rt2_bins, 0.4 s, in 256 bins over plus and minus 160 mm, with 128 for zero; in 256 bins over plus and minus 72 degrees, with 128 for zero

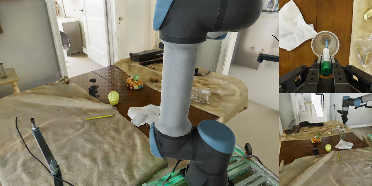R 445 -154 222, -1 0 -100, 34 -94 -1, 16. Camera -331 437 652, 78 -39 -49, -45 -89 0

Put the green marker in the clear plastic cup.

0 125 129 127 128 128 128 254
